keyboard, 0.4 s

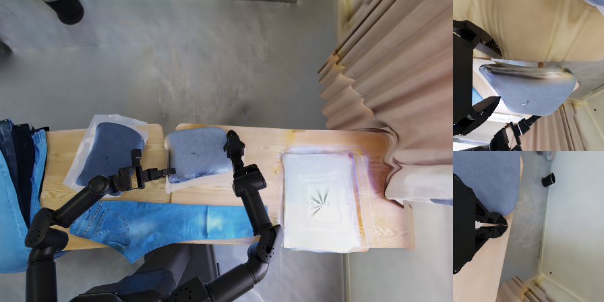R 23 1170 226, -13 62 78, 99 0 17, 0. L -262 1161 32, 69 71 14, 70 -70 14, 94. Camera 1196, 0 99 12, 100 0 0

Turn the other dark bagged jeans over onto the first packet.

R> d1 r1 w1 L> d9 f3 w1
